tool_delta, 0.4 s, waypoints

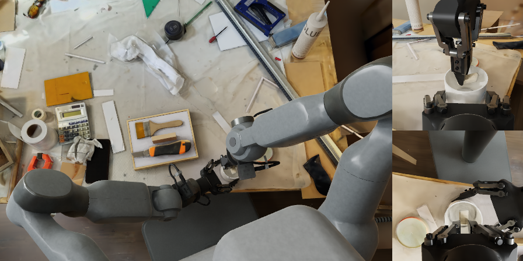R 117 1132 213, -1 100 -1, -98 -1 -21, 16. L 122 1172 210, 75 48 46, 52 0 -85, 71. Camera 1193, 0 96 28, 100 0 0

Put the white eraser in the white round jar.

R500500523500500500484 L500500500500500500460
